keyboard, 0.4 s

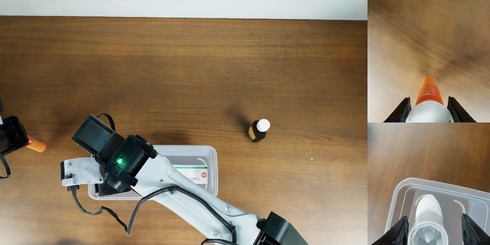R -190 653 70, -49 87 -10, -21 0 98, 46. L -406 645 167, -18 92 34, 89 0 45, 33. Camera 790, 0 96 29, 100 0 0

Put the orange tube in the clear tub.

R> d44 r41 w4 k2 e3 l3 L> d27 r44 s8 k1 e6 x11
